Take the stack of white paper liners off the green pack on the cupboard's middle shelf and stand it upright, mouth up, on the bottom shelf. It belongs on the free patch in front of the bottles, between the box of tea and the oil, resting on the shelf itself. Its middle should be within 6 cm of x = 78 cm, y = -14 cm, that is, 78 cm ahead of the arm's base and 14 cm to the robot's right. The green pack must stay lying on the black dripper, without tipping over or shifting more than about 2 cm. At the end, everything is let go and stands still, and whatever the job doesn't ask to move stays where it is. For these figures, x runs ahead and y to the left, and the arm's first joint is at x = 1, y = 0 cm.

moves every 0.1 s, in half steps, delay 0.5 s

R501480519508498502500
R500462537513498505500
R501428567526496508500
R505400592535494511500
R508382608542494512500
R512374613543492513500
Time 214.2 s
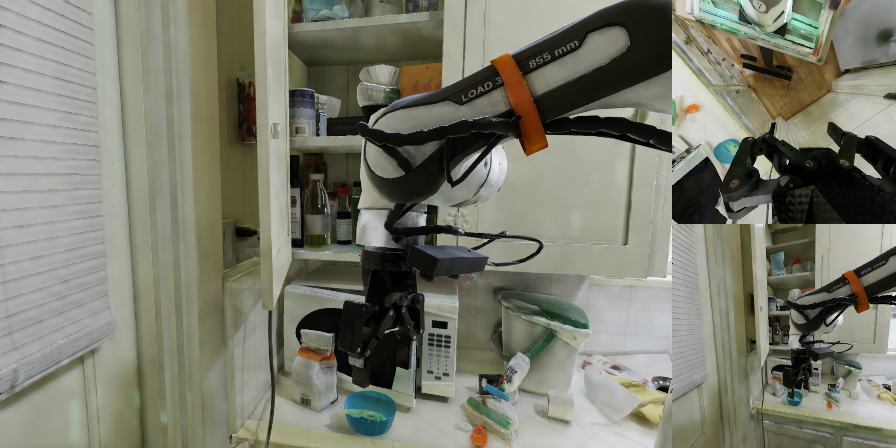C507 R515571368495599488429488430088e603481295

R512374613543492513500
R512374613543492513500
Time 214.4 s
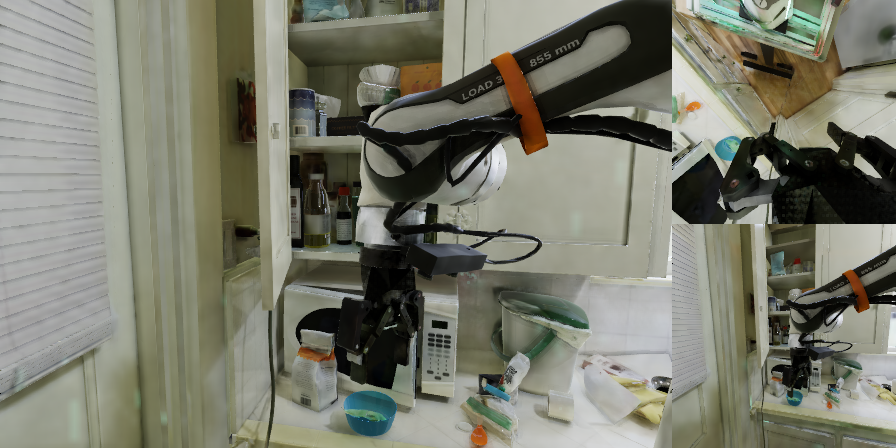C507 R514569370494599491430490430088e603481295

R512376613542492512500
R512378613542492510500
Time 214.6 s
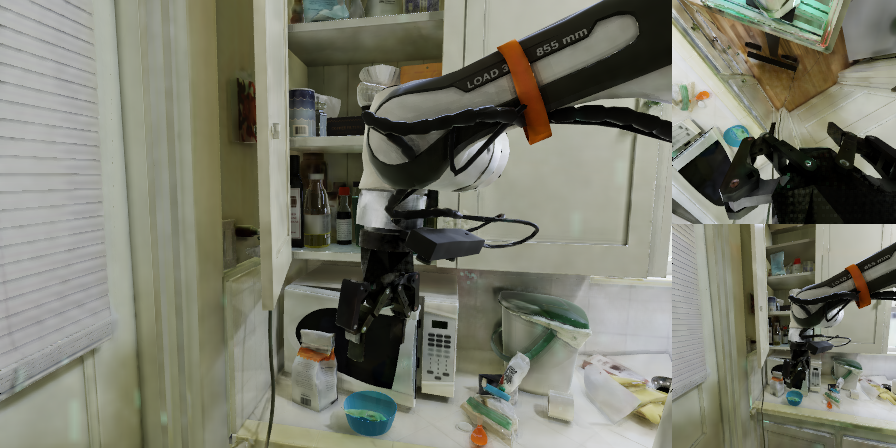C507 R513561378491600502431495428088e604482293

R512378613542492510500
R511378614543492508500
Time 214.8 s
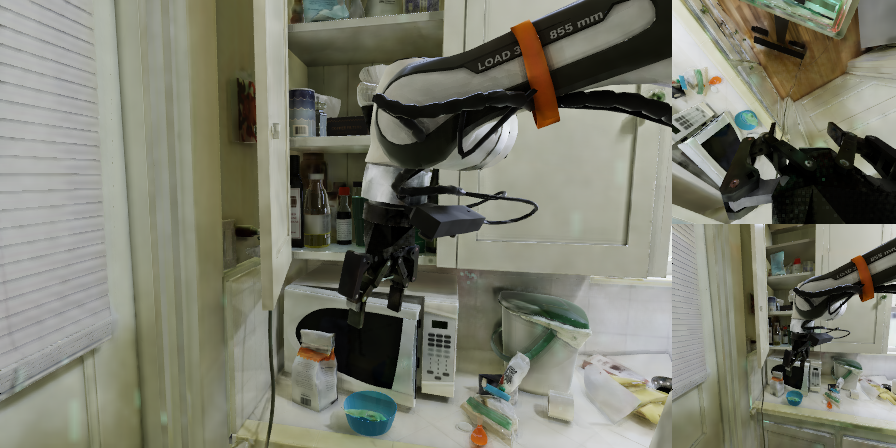C507 R513554384488599510432499427088e605483292

R510378613543492508500
R510378613543492508500
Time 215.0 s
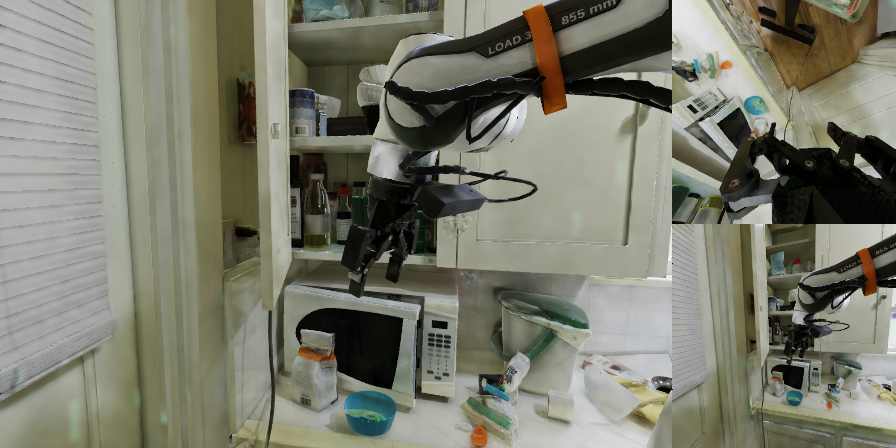C507 R513545392484597520433504426088e605483291

R508380617542492507500
R507382619542492507500
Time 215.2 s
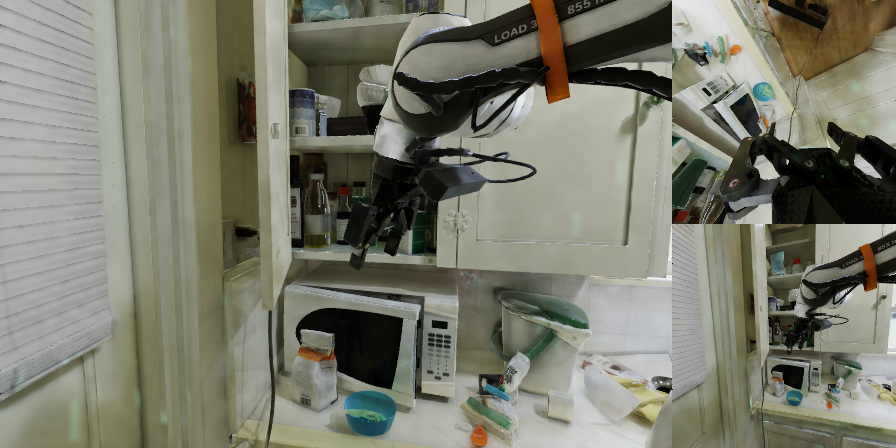C507 R514535402479592533434511426088e605484290

R506384620542494507500
R505384622542494507500
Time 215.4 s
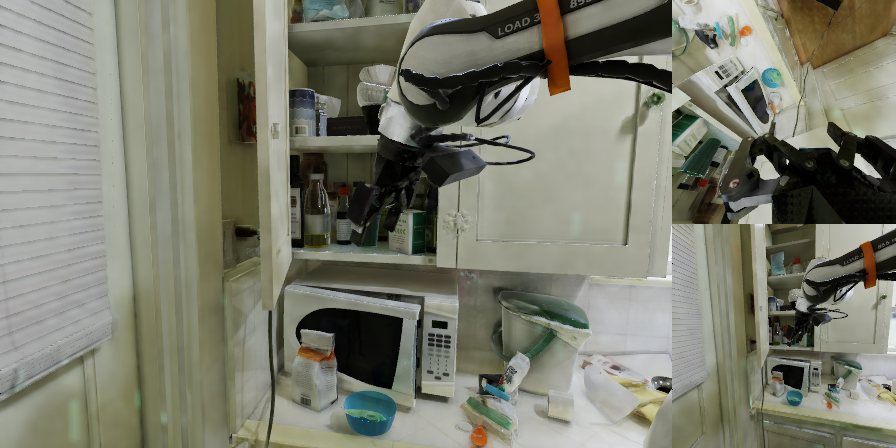C507 R514528408476588540434515426088e605484290

R504386619540494506500
R504386619538494505500
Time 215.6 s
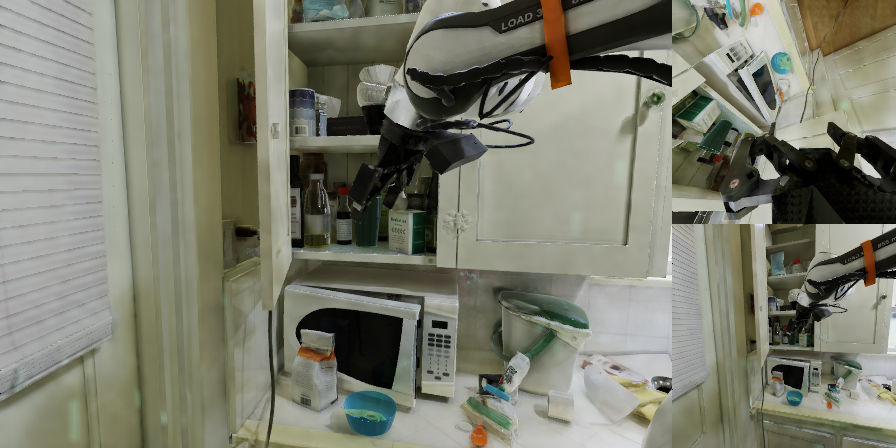C507 R514519416472582549435521427088e604483290

R504404603532494504500
R502422586527496501500
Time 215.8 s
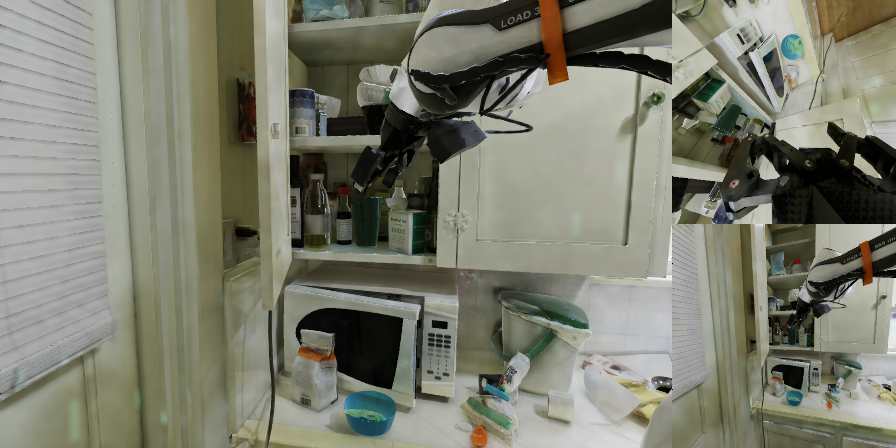C507 R514510423468576557435526429088e603483291

R499450559517496498500
R497472535511498497500
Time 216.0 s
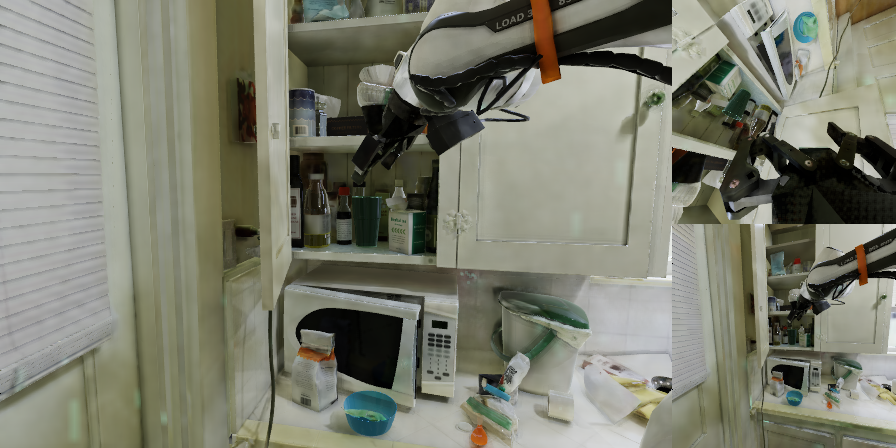C507 R515502431465568564435531431088e602481294

R495484520506498497500
R498490512505498496500
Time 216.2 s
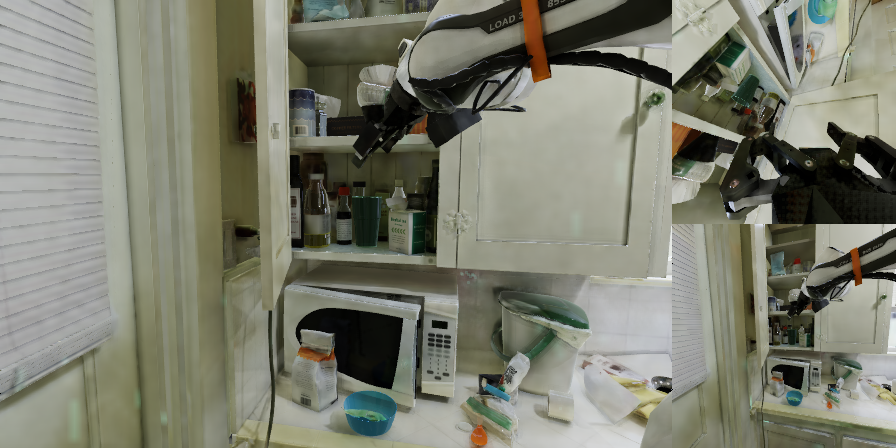C507 R515494439462560570434536434088e601480296

R500490512
R501492510
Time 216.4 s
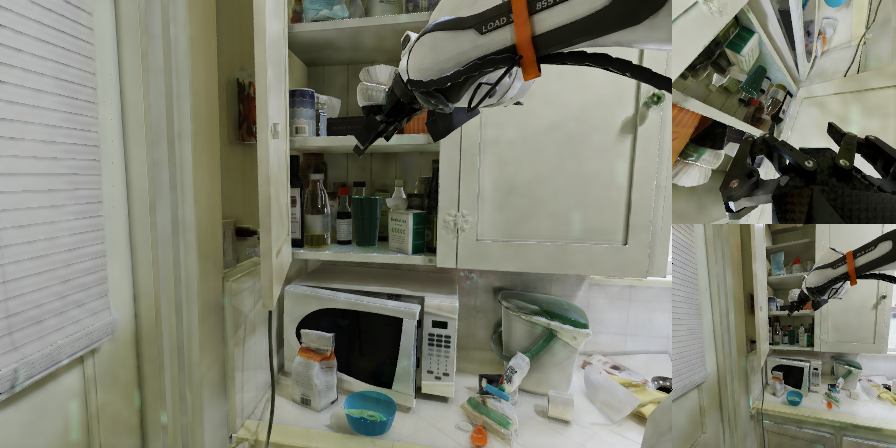C507 R516488445461555574434539436088e599479300

R500494509
R501496507
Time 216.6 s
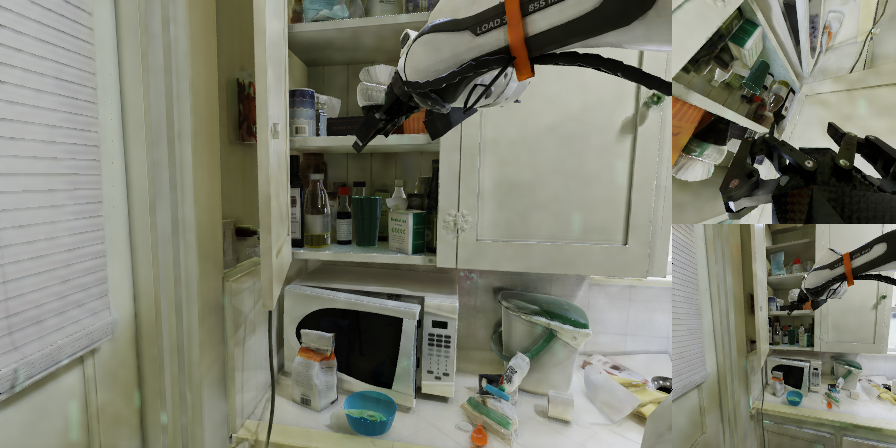C507 R515487446460554574434540436088e599478300

R500498504
hold
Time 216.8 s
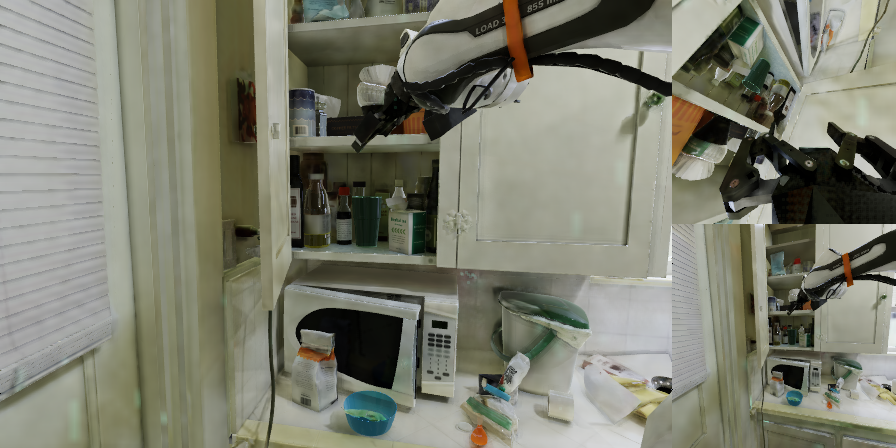C507 R515487447460553575434540436088e599478301

hold
hold
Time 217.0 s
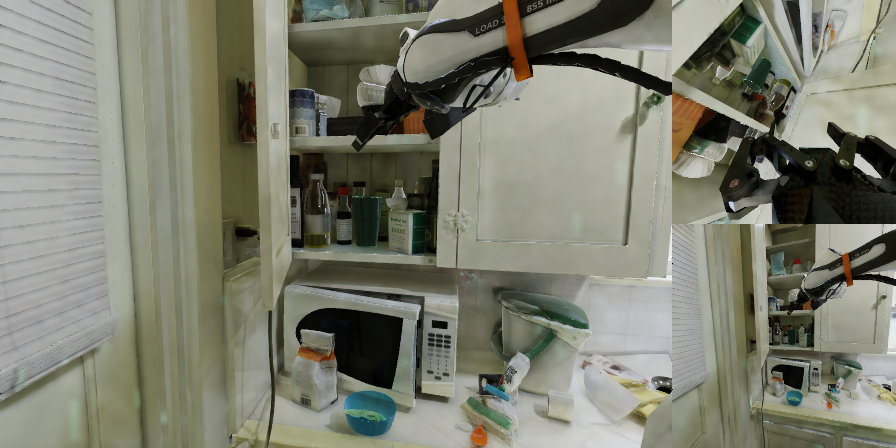C507 R515486447461553575435542436088e598478301

R497502496
hold
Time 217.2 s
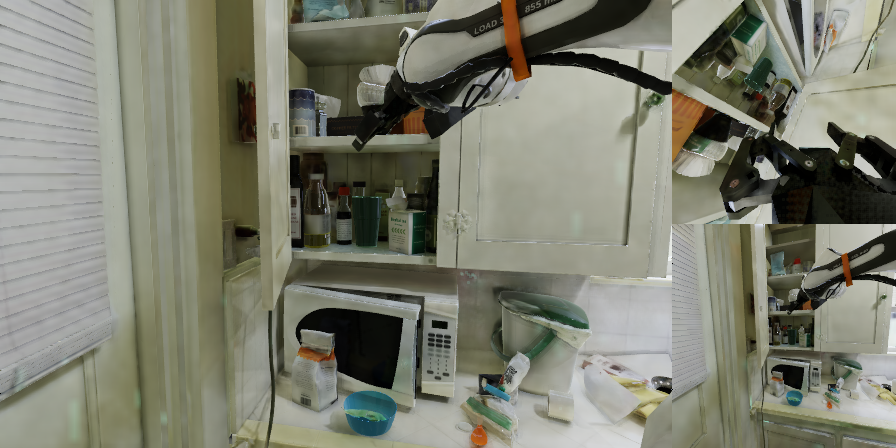C507 R515486448461553575435542437088e598478301

hold
hold
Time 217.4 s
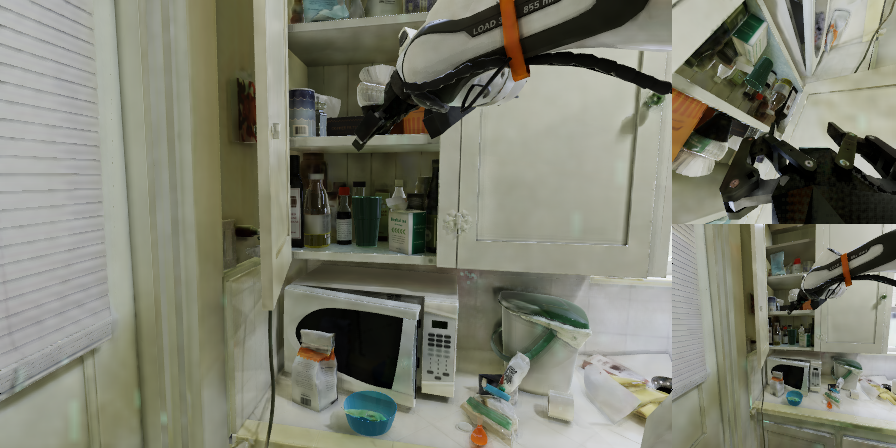C507 R515486448461553575435543437088e598478302

hold
hold
R506480515503504502482
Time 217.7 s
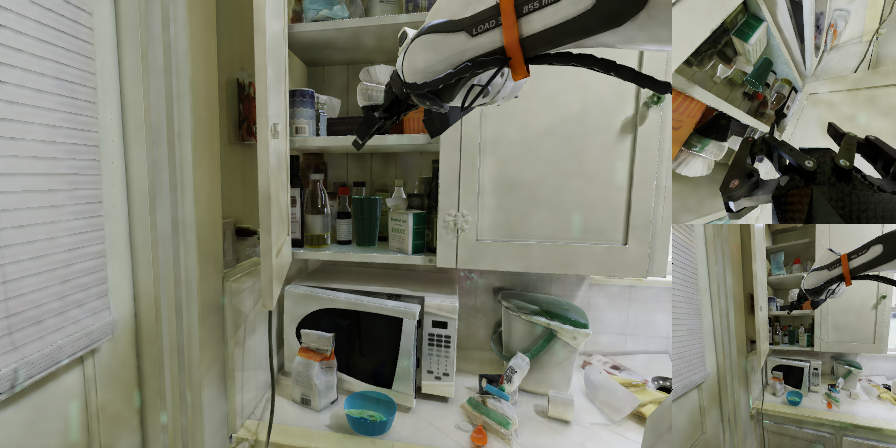C507 R515486448461553575436543436088e598478302

R509460528507506504482
R515426554513512505467
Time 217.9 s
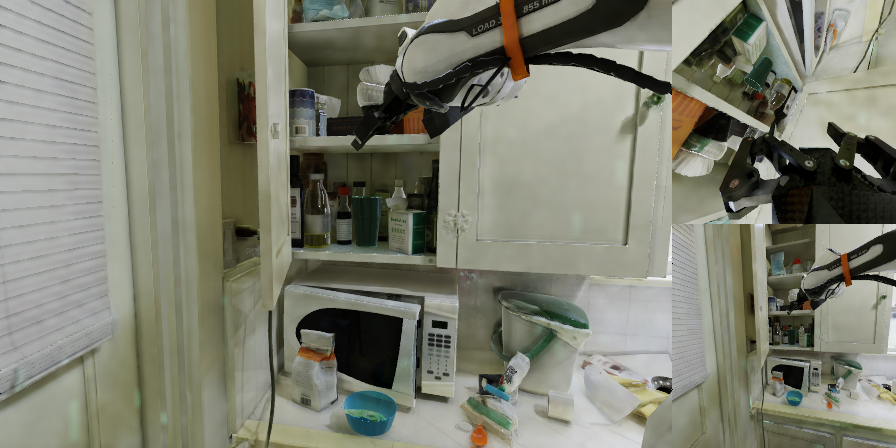C507 R515486448461553575436543436088e598478302

R520402578519516506477
R522386595523520508468
R523380607525522509477
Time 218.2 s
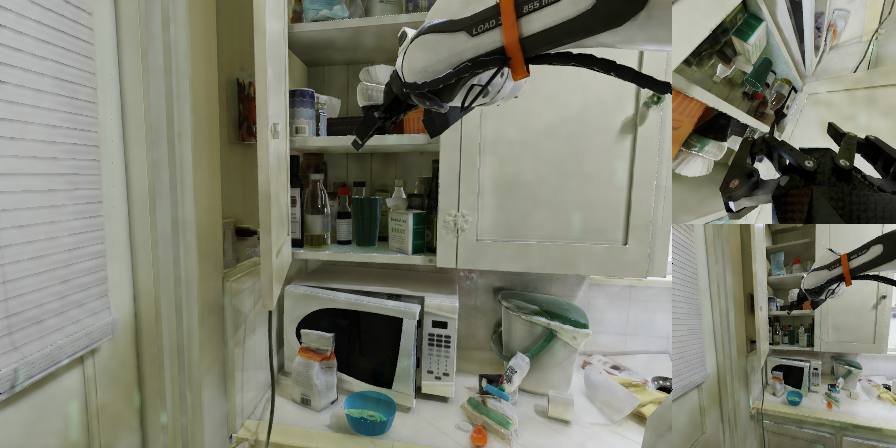C507 R515486448461553575436543436086e598478302

R521376610525524509481
R518376611525524509491
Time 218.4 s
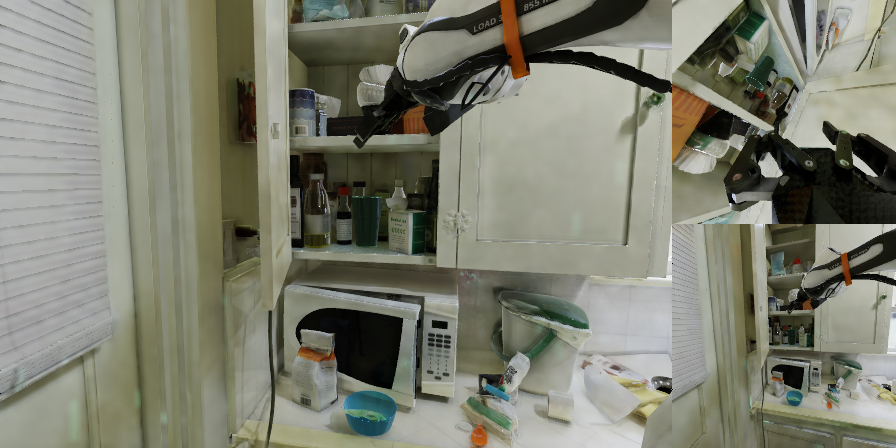C507 R516483449461552576435543437071e598478302

R511374612524522511500
R507374614522520510500
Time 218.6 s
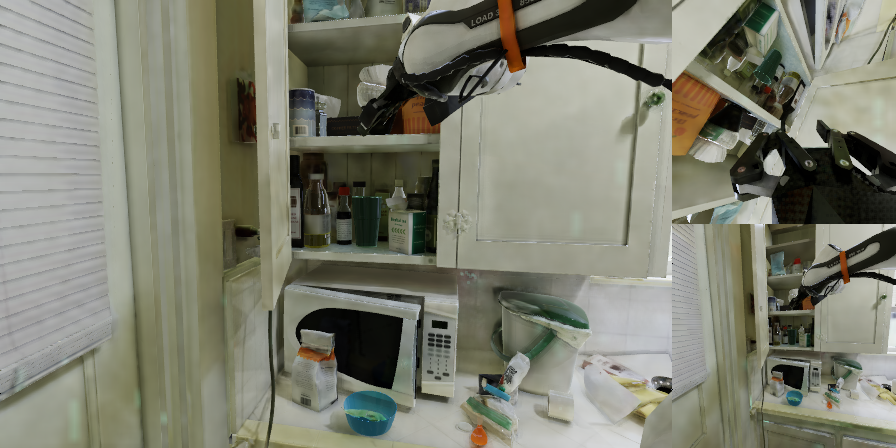C507 R517476453462547580433545441054e596477304

R500376619519516511500
R495378623516514509500
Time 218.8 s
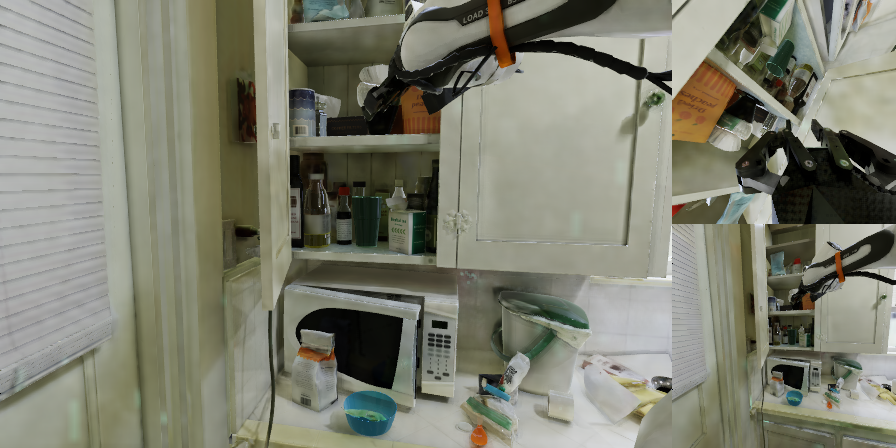C507 R520465462466540585429548449034e592476309

R488384627512512507500
R486390627508510507500
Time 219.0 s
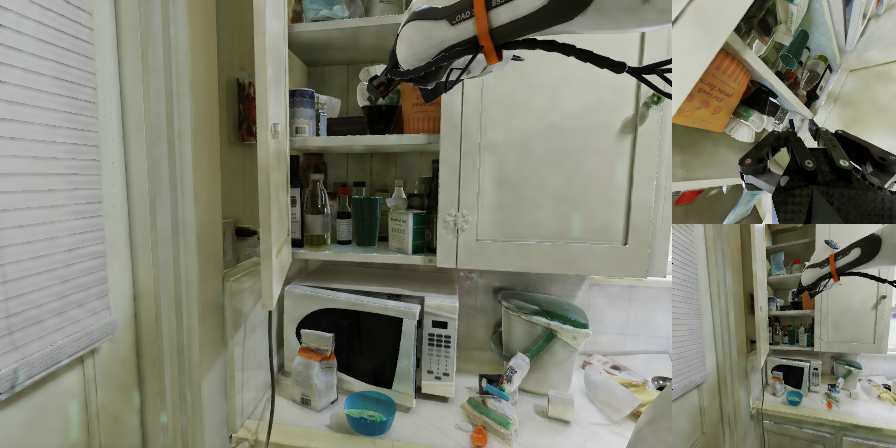C507 R522459467469536588426549454031e589475312

R485408613505508507500
R484424599503504506500
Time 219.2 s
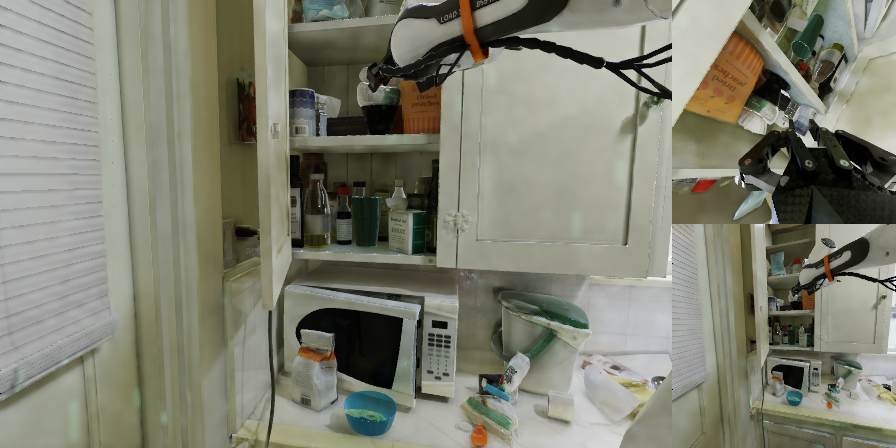C507 R523448475473530592423550461032e584474319

R489450569
R494468547
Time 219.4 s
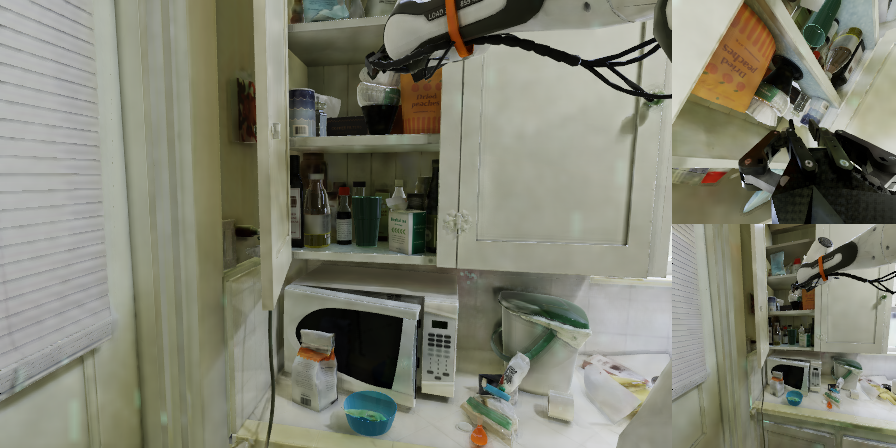C507 R522440482475525593422551465032e580475327

R500482528
R506488517
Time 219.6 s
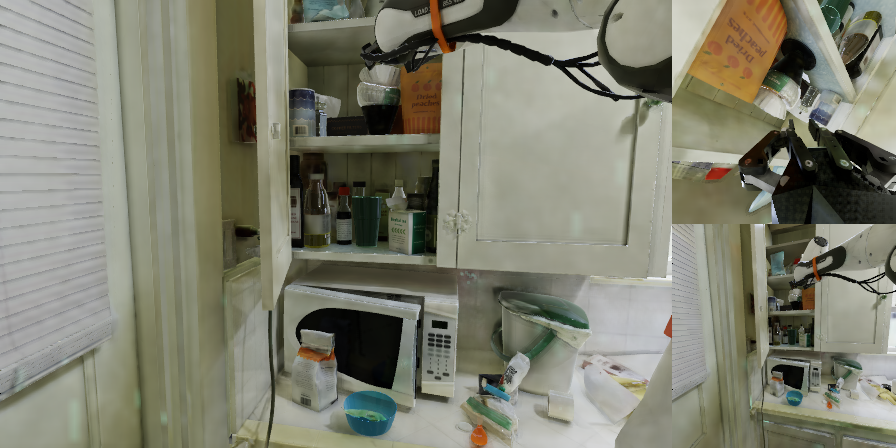C507 R522434488476524594421551467032e577476333

R509494512
R510496510
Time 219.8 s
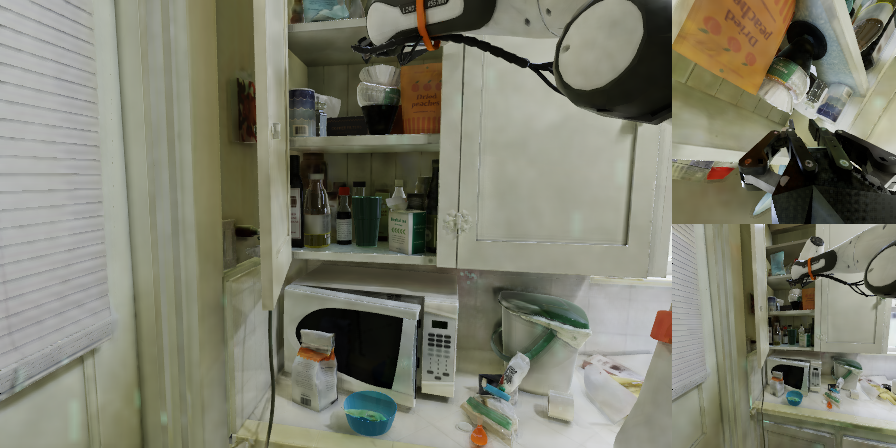C507 R520429495477523595420551468032e573478342

R507500508
R502502505
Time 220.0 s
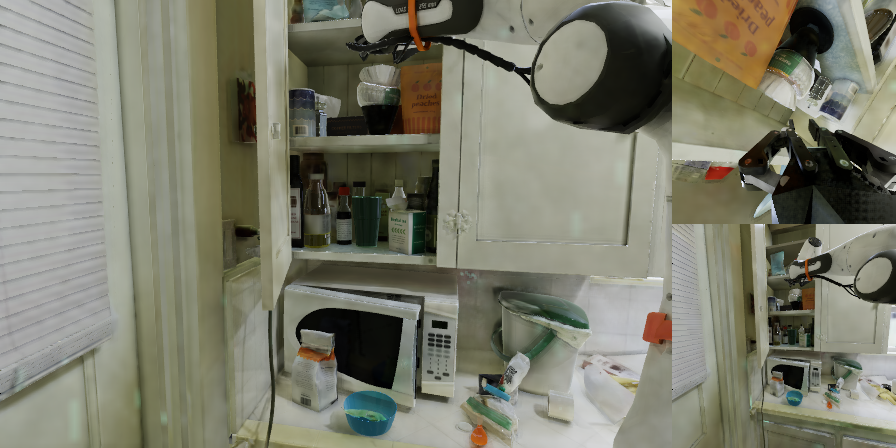C507 R519428496477522595420551469032e572479345

R496502503
R496502500
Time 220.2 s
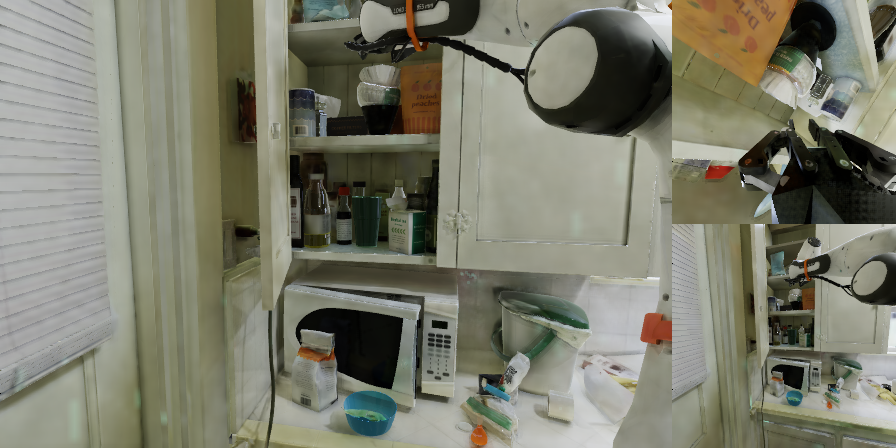C507 R519427497477522595420551469032e571479347

R497502498
hold
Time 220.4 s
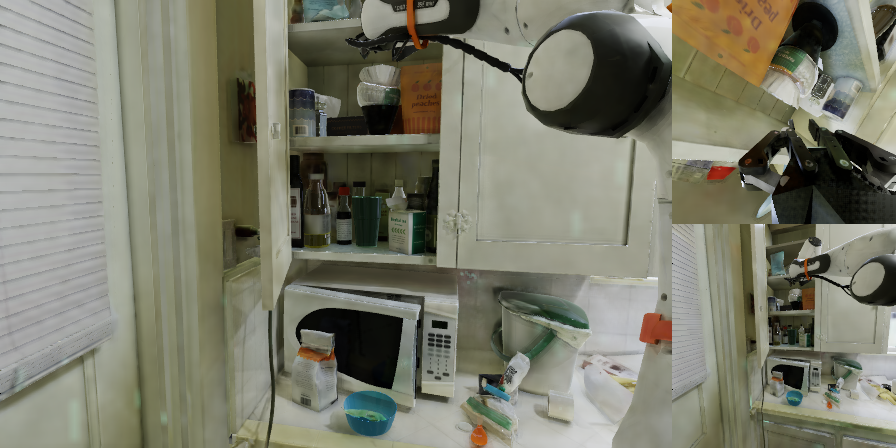C507 R520426498477522595419550469032e571480348

hold
hold
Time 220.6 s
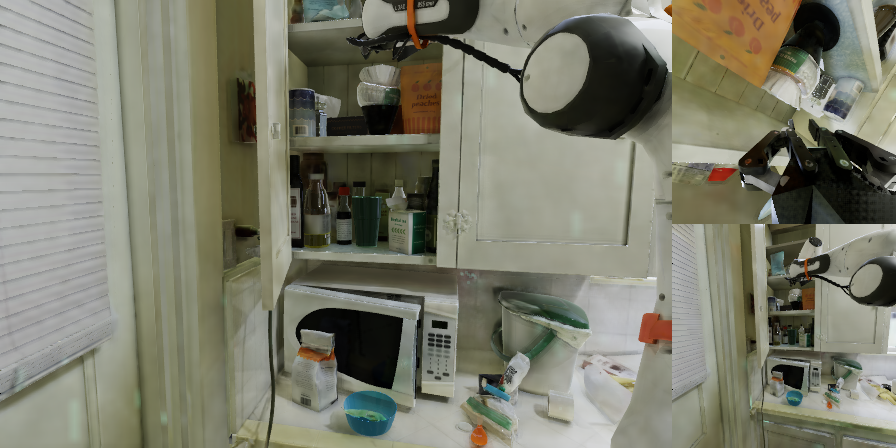C507 R521426498477522595419550469032e571480348

hold
R495504520498500503500
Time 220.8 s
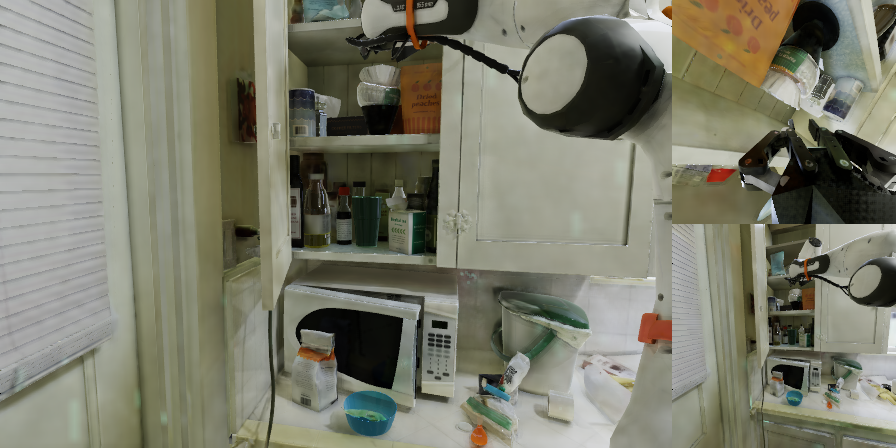C507 R520427498477522595419550468032e571480348

R489508544498500508500
R483514564499500511500
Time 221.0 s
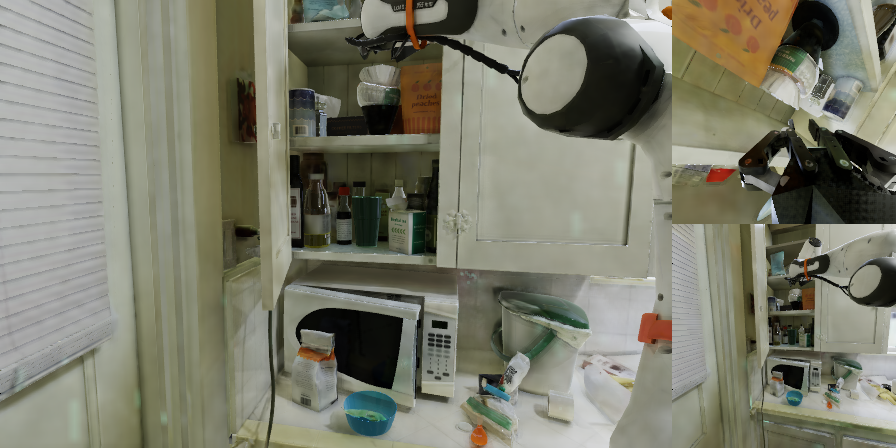C507 R520427498477522595419550468032e571480349

R478514575500500512500
R479514573503500511500
R482506556504500509500
R486500545503500506500
